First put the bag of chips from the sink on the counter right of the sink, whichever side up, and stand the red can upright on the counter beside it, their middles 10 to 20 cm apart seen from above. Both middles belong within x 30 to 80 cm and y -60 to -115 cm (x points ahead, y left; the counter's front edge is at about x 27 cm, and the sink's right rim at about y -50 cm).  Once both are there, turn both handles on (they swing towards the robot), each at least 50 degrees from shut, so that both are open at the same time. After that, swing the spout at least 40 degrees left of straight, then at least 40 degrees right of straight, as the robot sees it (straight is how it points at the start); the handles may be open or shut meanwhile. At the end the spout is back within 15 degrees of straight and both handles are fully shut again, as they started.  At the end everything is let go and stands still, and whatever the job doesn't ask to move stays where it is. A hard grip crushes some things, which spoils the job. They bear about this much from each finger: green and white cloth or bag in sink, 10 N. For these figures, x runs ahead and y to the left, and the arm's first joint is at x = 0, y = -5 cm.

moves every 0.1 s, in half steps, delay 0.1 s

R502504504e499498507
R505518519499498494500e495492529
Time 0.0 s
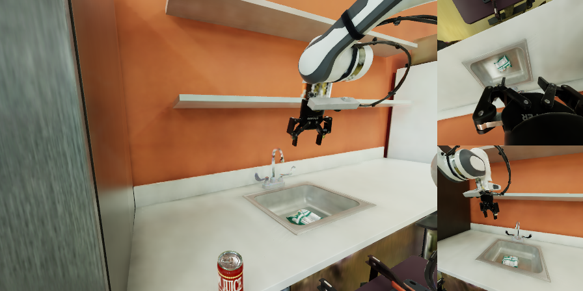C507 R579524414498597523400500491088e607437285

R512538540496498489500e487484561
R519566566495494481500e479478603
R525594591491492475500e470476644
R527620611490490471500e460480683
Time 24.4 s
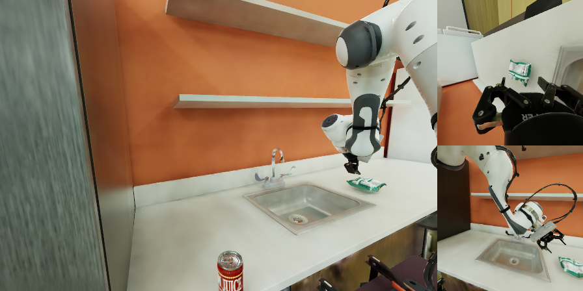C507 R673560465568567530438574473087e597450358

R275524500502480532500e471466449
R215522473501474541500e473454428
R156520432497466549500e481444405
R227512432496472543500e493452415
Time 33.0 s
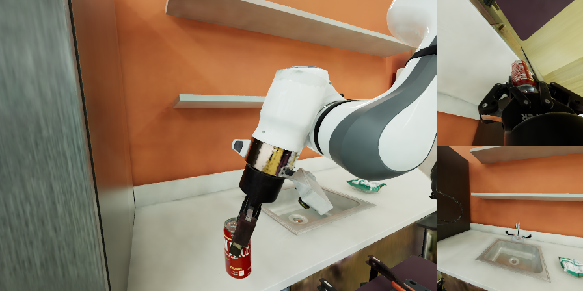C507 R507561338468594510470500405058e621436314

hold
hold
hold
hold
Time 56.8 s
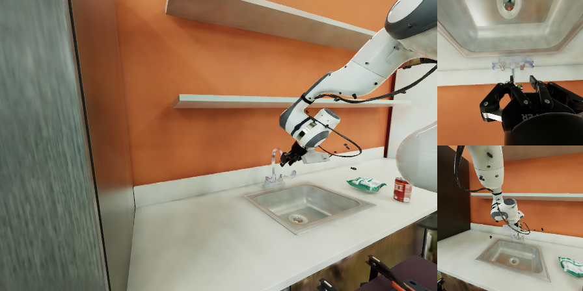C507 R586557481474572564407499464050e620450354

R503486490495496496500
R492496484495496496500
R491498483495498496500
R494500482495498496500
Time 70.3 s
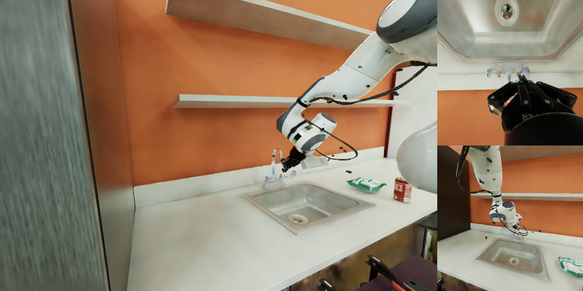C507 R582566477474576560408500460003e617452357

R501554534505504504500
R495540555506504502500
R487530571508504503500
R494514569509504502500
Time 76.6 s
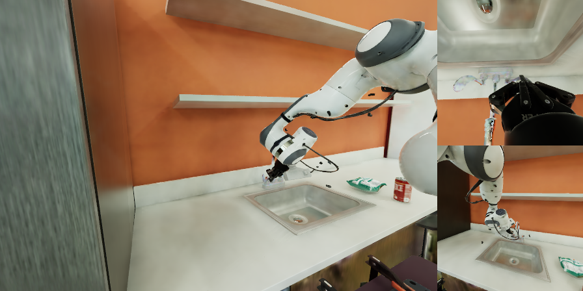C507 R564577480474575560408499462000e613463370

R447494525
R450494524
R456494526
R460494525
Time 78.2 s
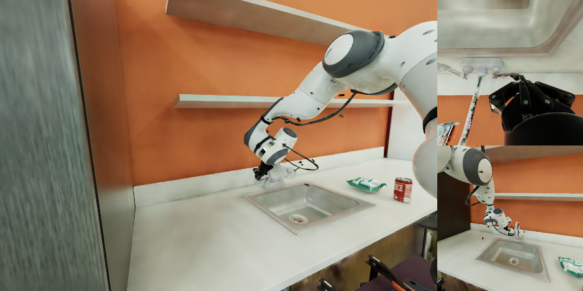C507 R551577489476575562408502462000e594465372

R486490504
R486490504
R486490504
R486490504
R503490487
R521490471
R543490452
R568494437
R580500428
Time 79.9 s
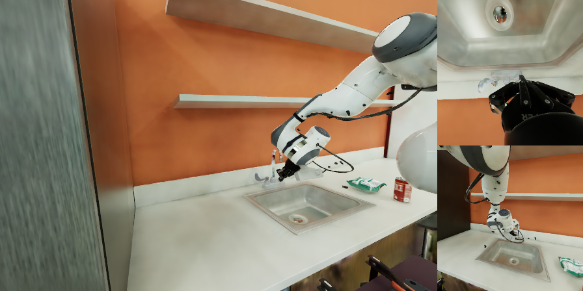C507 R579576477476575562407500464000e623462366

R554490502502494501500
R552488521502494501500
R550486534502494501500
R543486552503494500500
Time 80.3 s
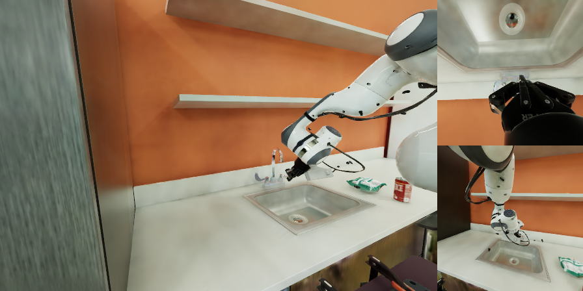C507 R589576478476575561407499464000e629462363

R533490562503494500500
R516498564501494498500
R497506564
R488506547
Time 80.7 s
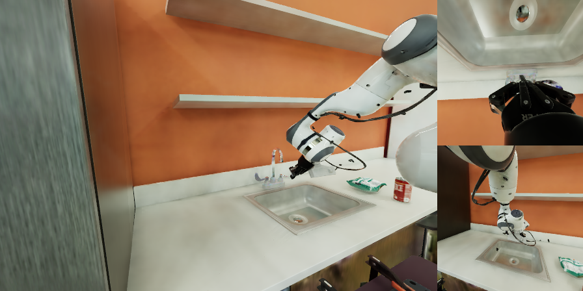C507 R595576486475575561407499463000e628463364

R486502530
R507500523
R530500524
R548498530
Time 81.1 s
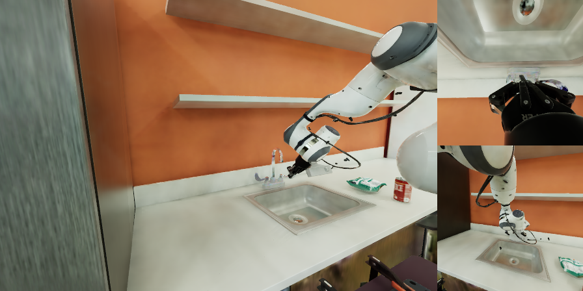C507 R595577490475575561408500462000e625464367

R554498535
R550496543
R548498546
R542498554e509526517
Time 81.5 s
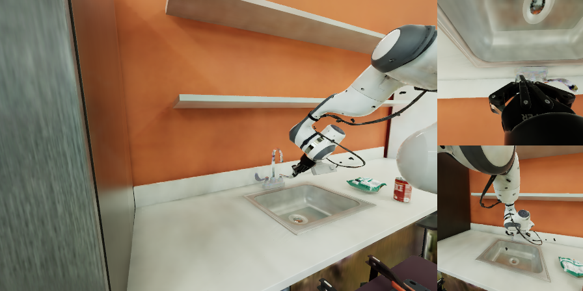C507 R603576494475575561407500462000e626465367

R538500558
R530502565
R525502568
R515502555
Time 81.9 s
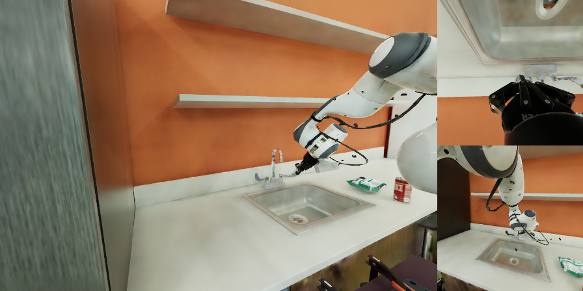C507 R610576501475575561408500461000e626467369

R508502555
R505502552
R502502545
R501502541
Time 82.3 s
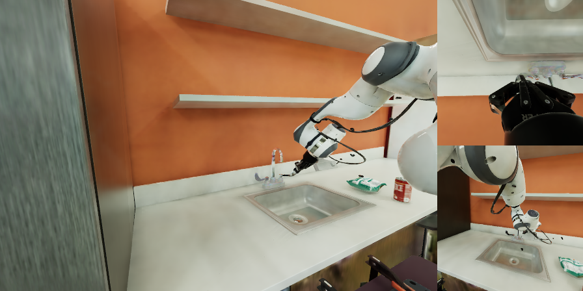C507 R612575507475575561408500461000e625470372

R499504537
R498504534
R498504529
R499504527
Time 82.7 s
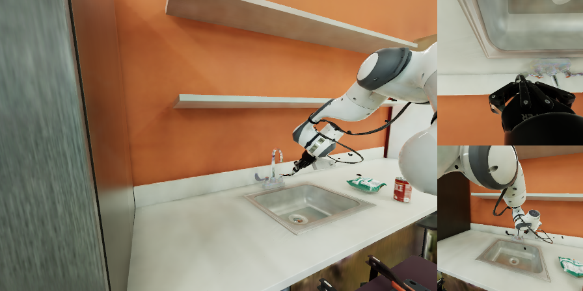C507 R612575511475575561408500461000e623473374

R499504527
R498504529
R499504527
R498504522
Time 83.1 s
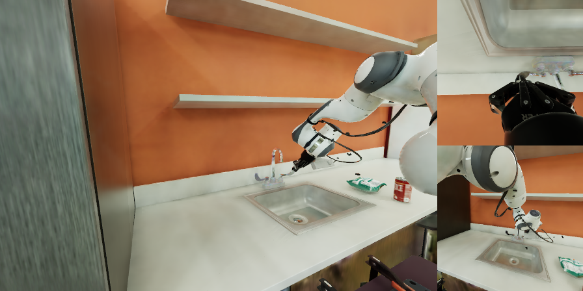C507 R612575514475575561408500461000e622474375

R498506516
R498506512
R498506512
R498506512
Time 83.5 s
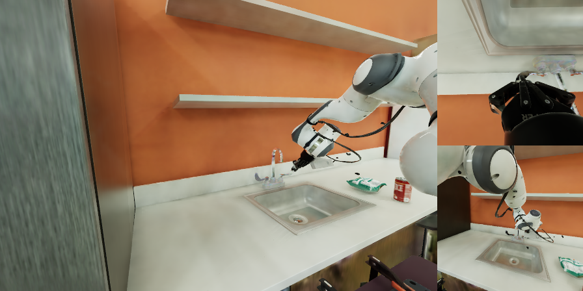C507 R612575515475575561408500461000e622475376

R497504510
R497502510
R497500510
R505494491
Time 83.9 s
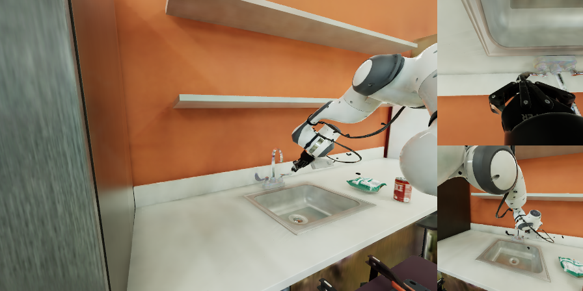C507 R612576515474575560408500461000e622475376

R514488470
R519476444502500501540
R526464419502500501540
R525456400501498498540
R518430381501498498540
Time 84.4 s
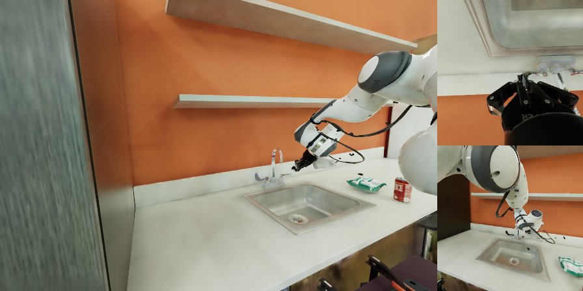C507 R615574512474574562407499462015e625473374

R506410367500498497540
R498410371498498496540
R496420377498498493540
R494450398496496492540
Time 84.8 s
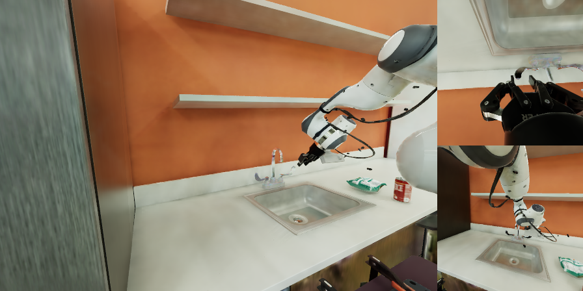C507 R617562503473572563407497463050e629463364

R493478418495496493533
R495498435495496493524
R495506448495496496515
R496506456495498496507
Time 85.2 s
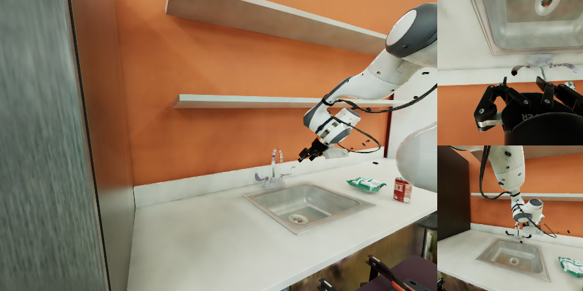C507 R617557497474573563407499463084e628457358

R497502459
R496500463
R496500469
R496502479
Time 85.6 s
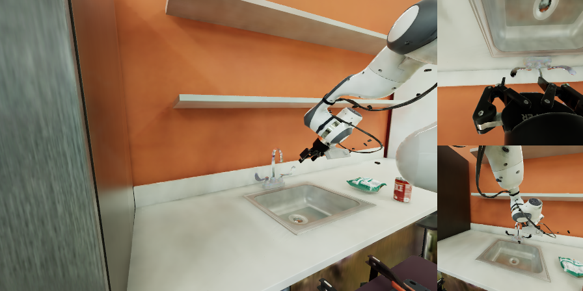C507 R617558493474574562407499462087e627455357

R497504490
R498504499
R499504504
R499502507
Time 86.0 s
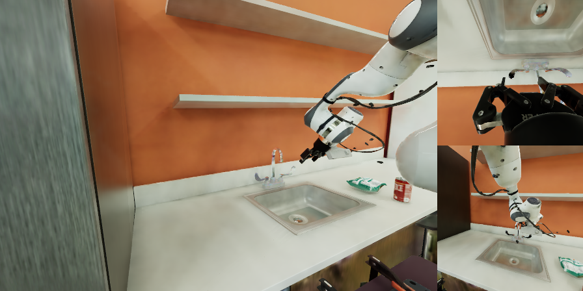C507 R616558490475575561408500462087e626453355

R501500508
R501500508
R501500508
R501500508
R501500508
R501500508
R499502507
R501502506
R499504504
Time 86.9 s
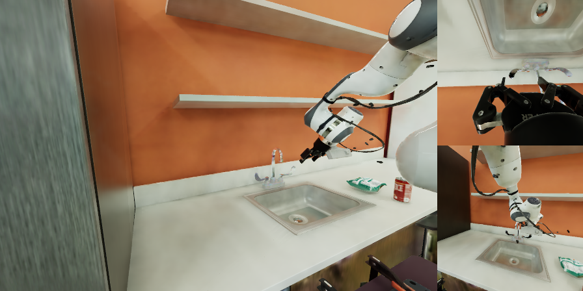C507 R617557491475575561408500462087e626453355

R499504504
hold
hold
hold
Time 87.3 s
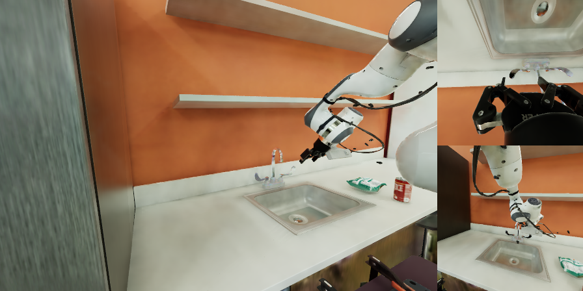C507 R617558491474575561407499462087e627454356

hold
hold
hold
hold
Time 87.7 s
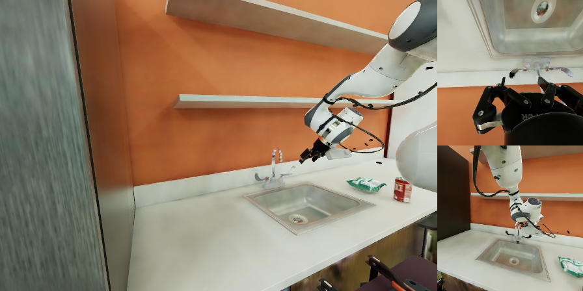C507 R617558491474575561407499462087e627454356

hold
hold
hold
hold
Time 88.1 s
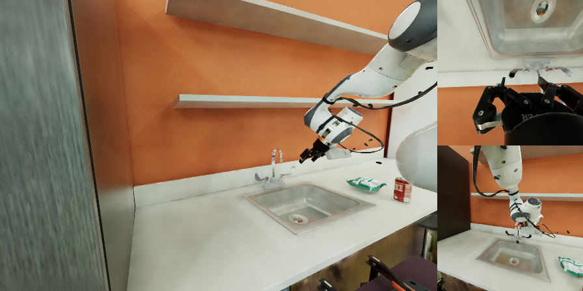C507 R616558491474575561408499462087e627454356

hold
hold
hold
hold
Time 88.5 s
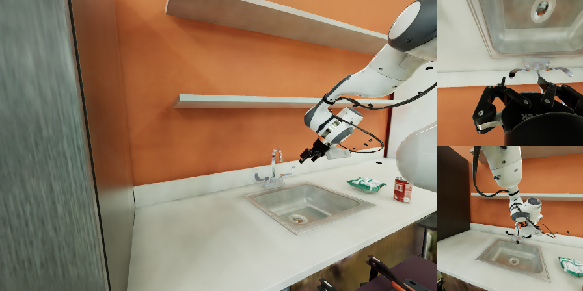C507 R616558491474575561408499462087e627454356

done
